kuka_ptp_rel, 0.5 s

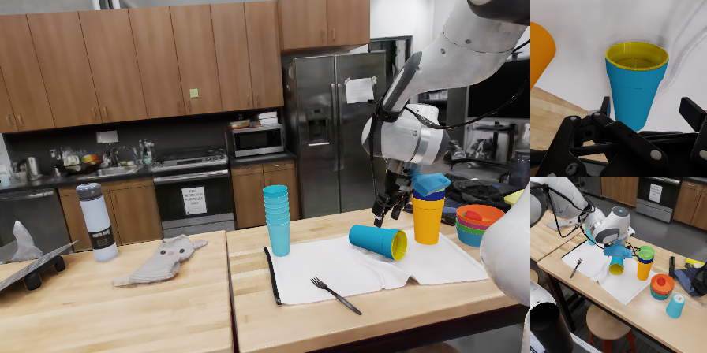R joints -7 -2 -6 -142 23 148 -54, 499 -85 105, 19 17 -97, -39 92 8, 88. Camera -207 435 494, 94 -23 -25, -27 -96 -10

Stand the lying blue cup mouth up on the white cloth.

PTP_REL {A1 -0.03, A2 0.61, A3 0.19, A4 0.44, A5 0.10, A6 0.15, A7 0.03}
GRIP(88.4)
